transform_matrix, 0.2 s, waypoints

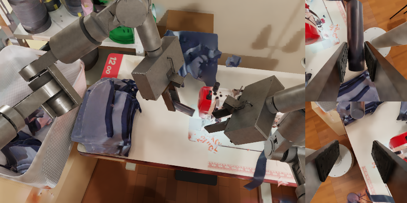R 392 -151 330, 11 54 -84, 92 -37 -11, 47. L 438 -35 320, -25 -35 -90, -92 36 12, 23. Camera 66 -30 930, 52 8 -85, 15 -99 0
right matrix: 0.372 0.921 0.114 0.392 0.756 -0.372 0.538 -0.151 0.538 -0.114 -0.835 0.330; gripper: 0.047
left matrix: -0.285 -0.925 -0.252 0.438 -0.864 0.362 -0.350 -0.035 0.415 0.118 -0.902 0.320; gripper: 0.023

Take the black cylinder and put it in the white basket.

right matrix: 0.371 0.922 0.113 0.392 0.757 -0.371 0.538 -0.151 0.538 -0.114 -0.835 0.330; gripper: 0.046
left matrix: -0.288 -0.922 -0.259 0.435 -0.860 0.368 -0.353 -0.036 0.421 0.121 -0.899 0.318; gripper: 0.000
